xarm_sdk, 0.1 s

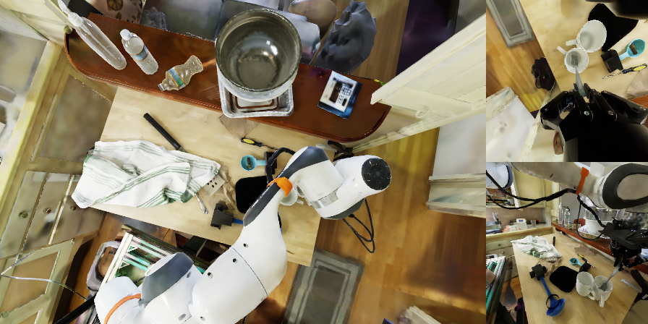R 644 -377 193, 5 -1 -100, 17 99 0, 22. Camera 486 -137 989, 10 5 -99, 42 -91 0
arm.set_servo_cartesian([643.9, -376.7, 192.9, 179.8, 3.0, 170.2])
arm.set_gripper_position(211)

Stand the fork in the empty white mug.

arm.set_servo_cartesian([644.6, -377.2, 191.8, 179.8, 2.8, 170.2])
arm.set_gripper_position(42)
